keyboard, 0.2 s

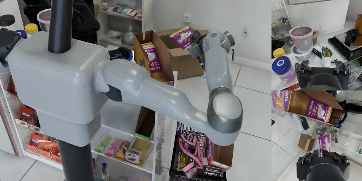R 245 800 1277, -12 51 85, -47 -78 41, 16. L -526 854 1390, 61 57 56, 66 2 -75, 89. Camera 1094, 0 64 77, 100 0 0

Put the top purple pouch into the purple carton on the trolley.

R> d32 f32 s16 k1 q2 l6 x15
